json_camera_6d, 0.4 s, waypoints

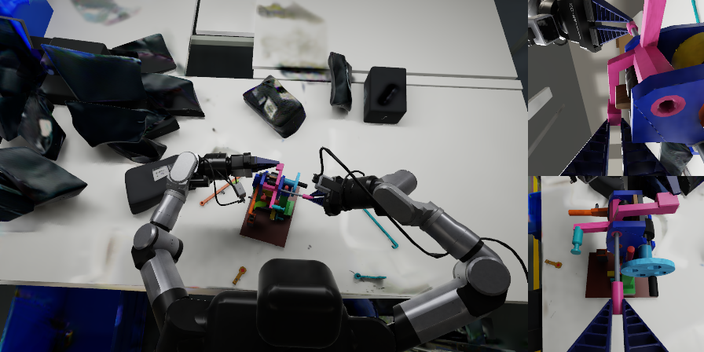R 152 68 1046, -68 10 73, 27 -89 37, 14. L 40 -38 1062, 100 1 -1, 1 32 95, 15. Camera 1298, 2 -38 -93
{"right": {"position": [0.152, 0.068, 1.046], "rotation": [-0.682, -0.449, -0.578, 0.268, -0.888, 0.374], "gripper": 0.014}, "left": {"position": [0.040, -0.038, 1.062], "rotation": [-0.010, 0.948, -0.317, 0.010, 0.317, 0.948], "gripper": 0.015}}

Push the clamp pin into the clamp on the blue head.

{"right": {"position": [0.145, 0.067, 1.046], "rotation": [-0.679, -0.450, -0.580, 0.268, -0.888, 0.374], "gripper": 0.000}, "left": {"position": [0.040, -0.038, 1.062], "rotation": [-0.009, 0.948, -0.319, 0.010, 0.319, 0.948], "gripper": 0.000}}
